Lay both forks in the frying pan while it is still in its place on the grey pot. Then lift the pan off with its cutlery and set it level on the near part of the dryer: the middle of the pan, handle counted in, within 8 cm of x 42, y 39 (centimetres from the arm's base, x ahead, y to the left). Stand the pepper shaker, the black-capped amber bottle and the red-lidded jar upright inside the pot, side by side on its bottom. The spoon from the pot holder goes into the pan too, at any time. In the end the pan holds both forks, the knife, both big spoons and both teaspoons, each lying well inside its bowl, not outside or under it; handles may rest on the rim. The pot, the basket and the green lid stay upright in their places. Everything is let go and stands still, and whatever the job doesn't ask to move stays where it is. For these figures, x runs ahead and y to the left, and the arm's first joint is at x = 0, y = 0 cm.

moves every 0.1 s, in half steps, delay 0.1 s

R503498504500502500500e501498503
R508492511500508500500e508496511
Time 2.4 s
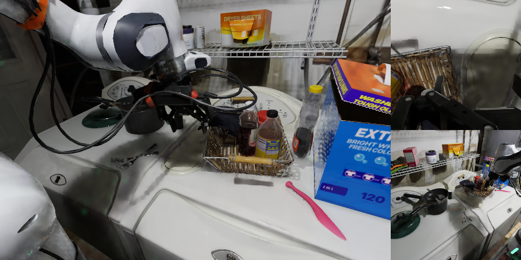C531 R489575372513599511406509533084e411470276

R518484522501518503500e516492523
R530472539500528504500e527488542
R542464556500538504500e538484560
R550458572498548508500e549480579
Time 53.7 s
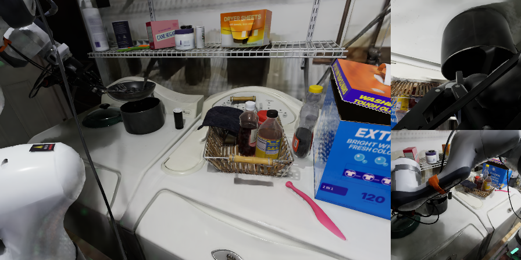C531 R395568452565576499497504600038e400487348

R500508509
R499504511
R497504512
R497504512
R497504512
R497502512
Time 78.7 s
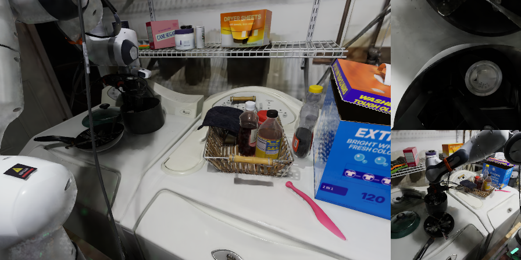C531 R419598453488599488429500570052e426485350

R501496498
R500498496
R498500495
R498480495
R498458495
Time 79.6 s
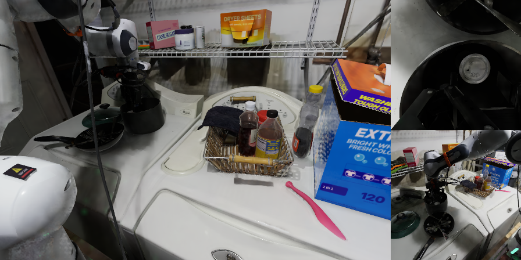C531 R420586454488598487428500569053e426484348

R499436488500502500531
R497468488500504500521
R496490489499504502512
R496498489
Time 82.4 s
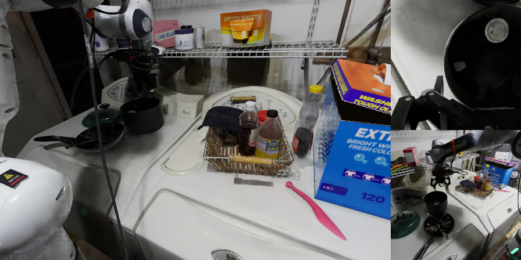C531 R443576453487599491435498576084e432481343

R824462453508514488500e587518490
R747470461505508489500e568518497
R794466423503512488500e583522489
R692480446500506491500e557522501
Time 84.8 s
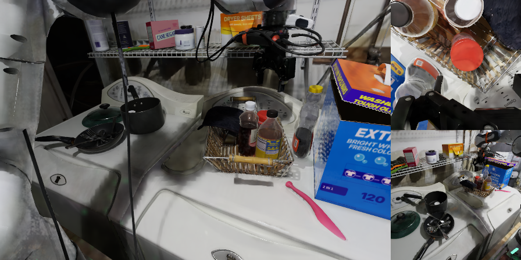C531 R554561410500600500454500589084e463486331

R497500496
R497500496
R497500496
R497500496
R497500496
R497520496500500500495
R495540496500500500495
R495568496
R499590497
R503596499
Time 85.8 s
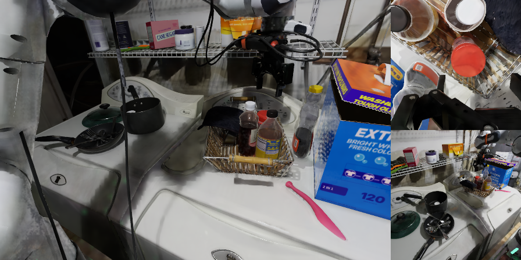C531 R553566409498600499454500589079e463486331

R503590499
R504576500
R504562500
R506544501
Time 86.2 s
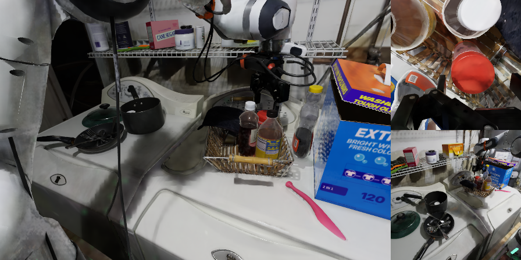C531 R552579409498600499454500589079e464488332

R506536501
R508530502
R508528502
R508526502
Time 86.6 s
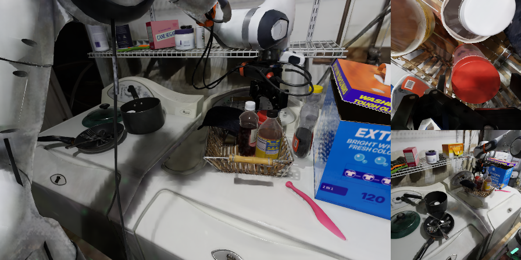C531 R552584409498600499454500589079e465488332

R508524502
R508524502
R508524502
R508522502
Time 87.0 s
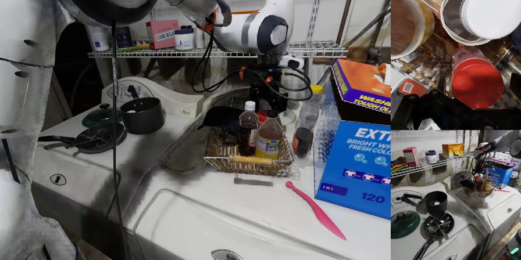C531 R552586408498600499454500589079e465489333

R508518502
R510514503
R510510503
R510508503
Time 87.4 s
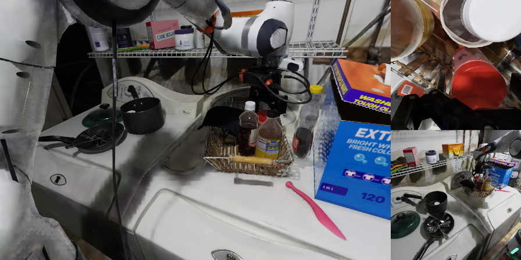C531 R552588408498600499454500589079e466489333

R510506503
R509506504
R505506503
R502506501
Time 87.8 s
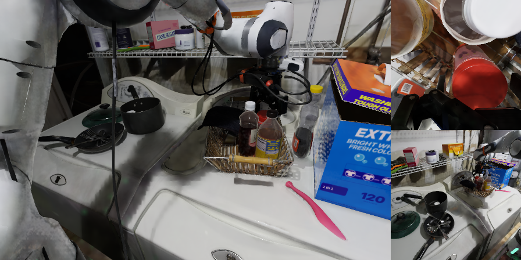C531 R553588409499600500454500589079e466489333

hold
hold
hold
hold
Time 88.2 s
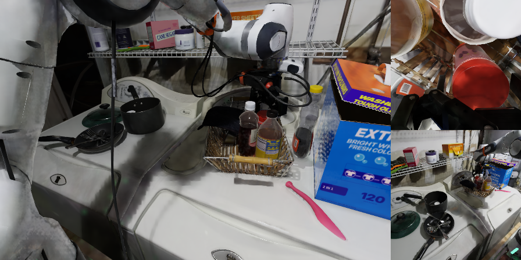C531 R553589409500600500454500589079e466489333

hold
R500498500500500500460
R500498500500500500460
R500498500500500500460
R500498500500500500460
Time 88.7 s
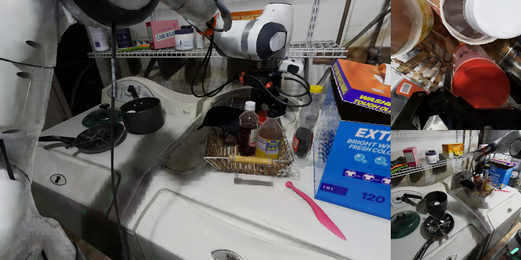C531 R553589409500600500454500589065e466489333

R500498500500500500460
R500498500500500500460
R500498500500500500460
hold
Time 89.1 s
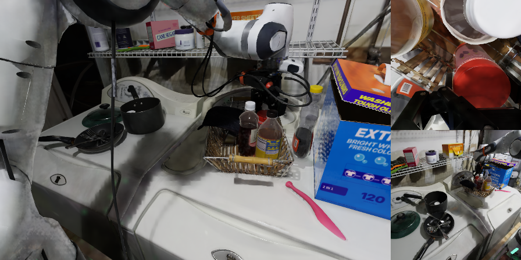C531 R553589409500600500454500589063e466489333

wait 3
R500482500
R500466500
R500430500
R500398500
R492370507
R486356515
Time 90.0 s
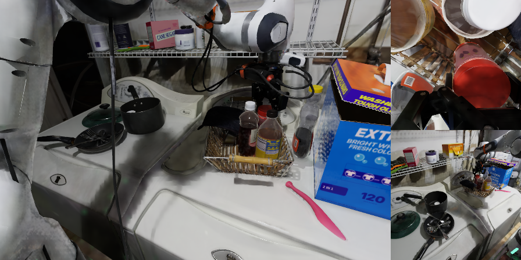C531 R553580409501600500454500589063e464487332

R473358534
R462366551
R456384563
R456398570
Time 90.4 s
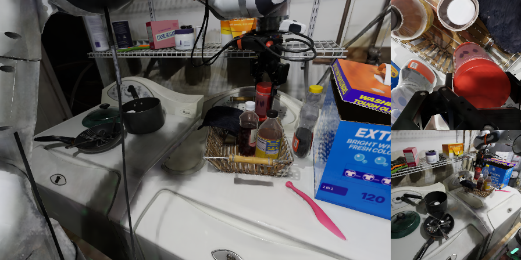C531 R550562413501600501453500588063e461485331

R465422559
R477442549
R492468531
R502486519
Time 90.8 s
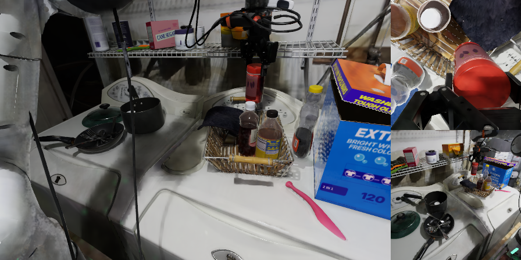C531 R544549420501600501453500588063e459485333

R506496512
R505498509
R501498507
R499494506
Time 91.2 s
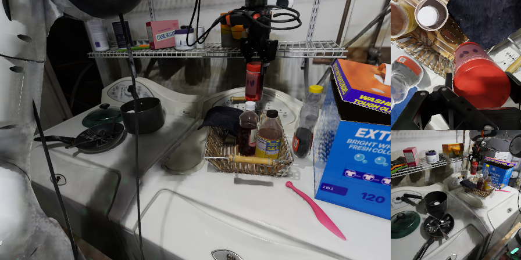C531 R544549421501600500453500589063e460487335

R501494507
R501494507
R500496504
hold
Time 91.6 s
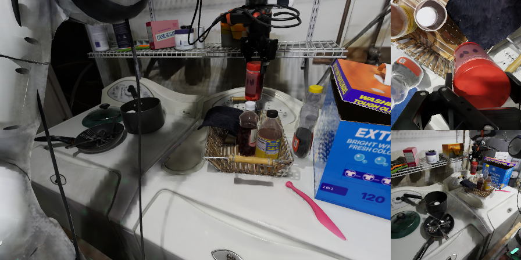C531 R544548422500600500454500589063e461488336

hold
hold
hold
R486502511500494500490e495498502
R447504546500476500490e482498514
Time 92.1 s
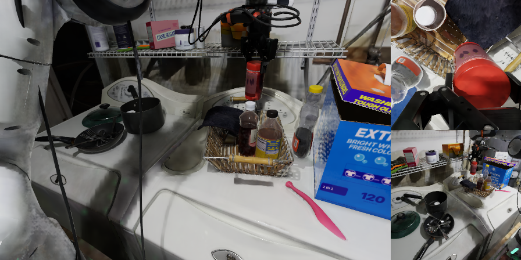C531 R544548423500600500454500589063e461488336

R387510592500452500490e462496528
R317516641498424499490e439494544
R247522672498398499490e415490552
R303518625498420499490e432490536
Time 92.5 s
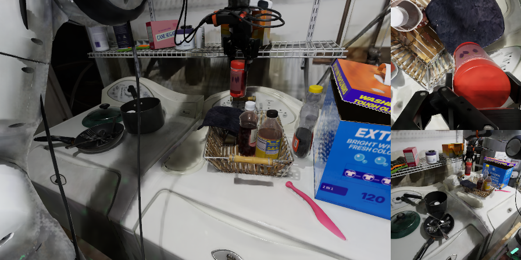C531 R522549441499600500430499571063e455488341

R275522618501410498490e421486531
R247524607501396498490e411484524
R312520574503418499490e430484513
R265520574504408497490e415480510
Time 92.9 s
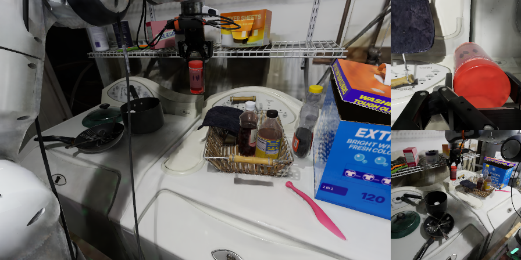C531 R484552460498600498405499532063e444489348

R238520561505398498490e407478504
R211520548505388498490e399476498
R289514523505418498490e423476490
R312510503505426498490e431474482
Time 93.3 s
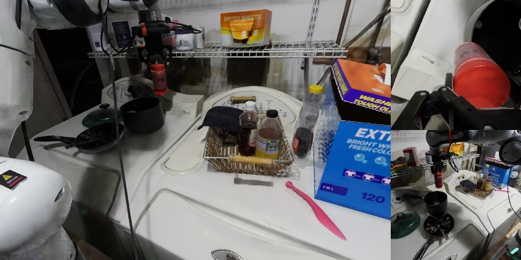C531 R441555471499600498401499483063e432488352

R360506491505436498490e445474476
R400504487505448498490e458476476
R444502487504468500490e474478476
R482502487504482500490
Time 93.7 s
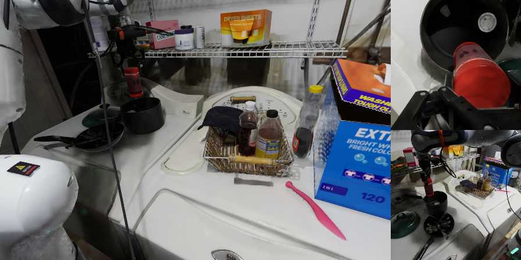C531 R420556471500600498409499458063e424488352

R510500489504490500490
R516500490504494500490
R511498492506494501490
R504498491505496503490
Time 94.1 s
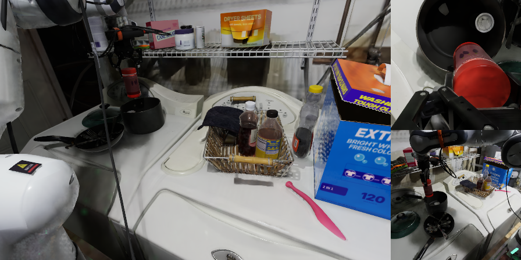C531 R421556471501600498410500456063e423487352

R497500488
R494506484
R493512488
R495514493
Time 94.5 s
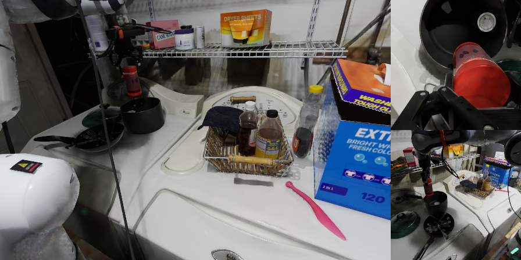C531 R421555470500600500411500454063e423485350

R498510499
R499506502
R500500504
R500498504
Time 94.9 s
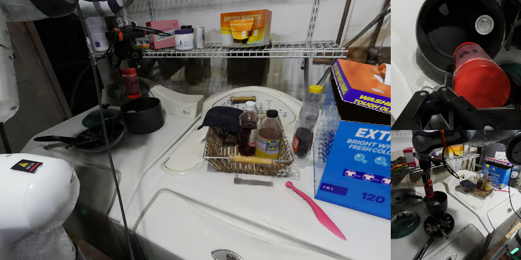C531 R421556469500600500411499454063e423485349

R500498504
R500498504
R500498504
R500498504
R500498504
R500498504
R500498504
R500500504
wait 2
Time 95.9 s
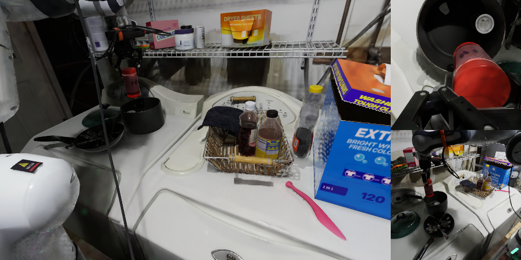C531 R421556469500600500411500454063e423485349

hold
hold
hold
hold
hold
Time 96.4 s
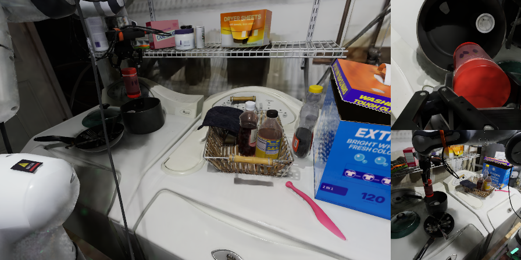C531 R421556470500600500411500454063e423485349

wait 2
R500498496
R500514496
R500532496
R499560497
R499586497
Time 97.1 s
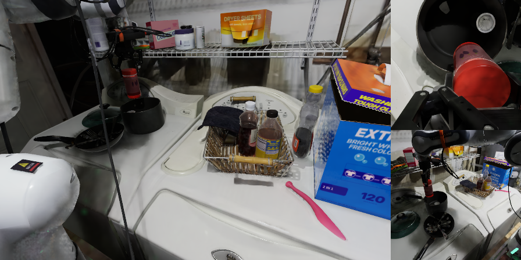C531 R421559470500600499411499454063e423486350

R501584498
R502590496
R503590495
R503584495
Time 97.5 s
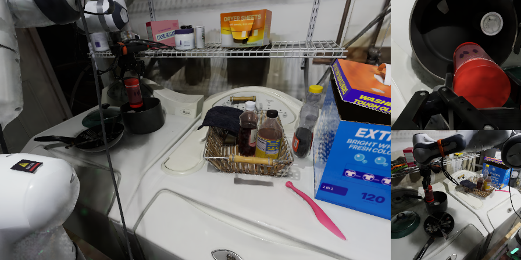C531 R421570471499600498411499454063e423488352

R502584492
R502584492
R502572492
R502560492
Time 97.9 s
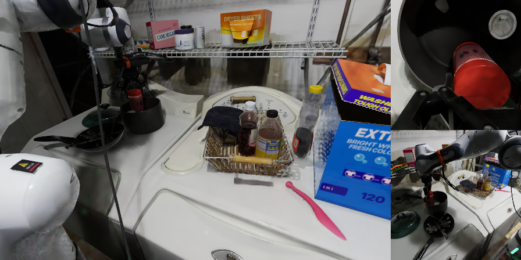C531 R421583471499600498411498454063e423489354

R502542492
R503530493
R503518493
R503510493
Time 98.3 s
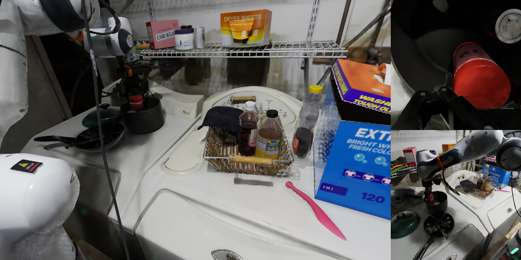C531 R421590470499600498411498454063e423491356

R503506493
R503504495
R502502492503500499514
R503500490501500498512
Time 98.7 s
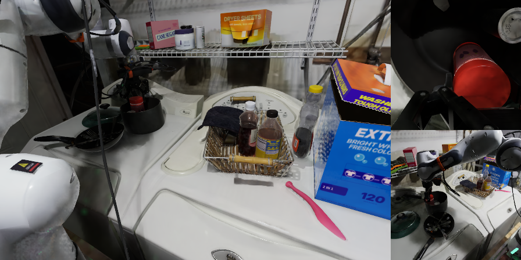C531 R421591471499600499411499455063e423491355

R503496490501500498512
R502496492501500498507
R502500492
R502504496
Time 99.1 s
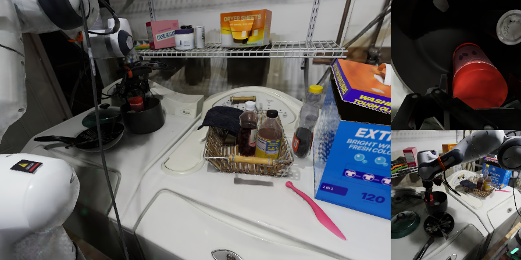C531 R421589470499600500411499454075e423489354

R501506498
R502506501
R503504504
R503502504
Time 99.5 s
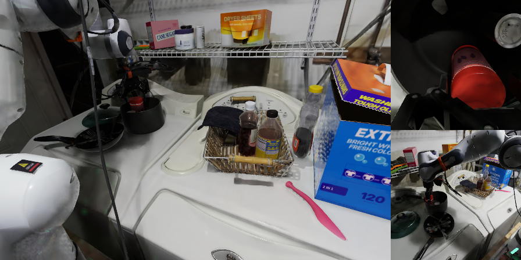C531 R421590469499600500411499454075e423489354

R502502505
R500482504
R500464504
R500432504
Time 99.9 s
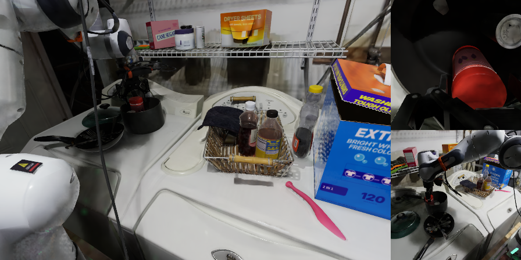C531 R421589469500600500411500454075e423488353

R499402502
R499400497496500500509
R497410496496500500509
R497444496496500500508
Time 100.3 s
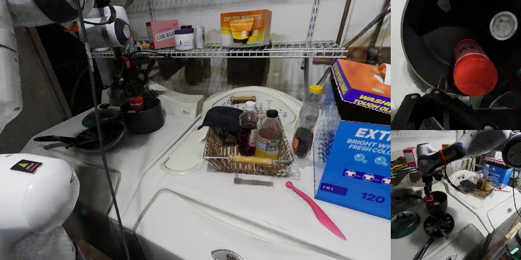C531 R421578470500600502411501454081e423487351

R497474496
R495494496494500499500
R495500497493500501500
R496500498494500499500
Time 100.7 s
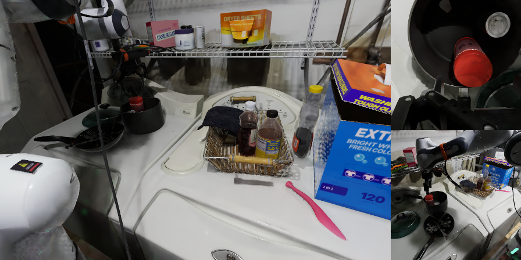C531 R421573470500600502411501454084e423485350

R496498500
R496498503
R495500506
R497500505
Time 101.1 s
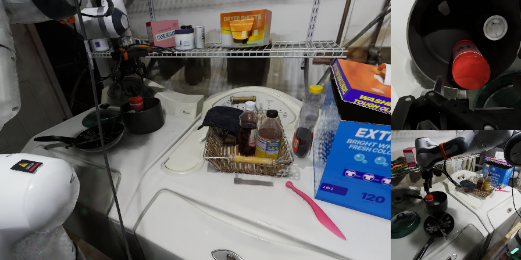C531 R421573469500600500411500454084e423486350

R497502505
hold
hold
hold
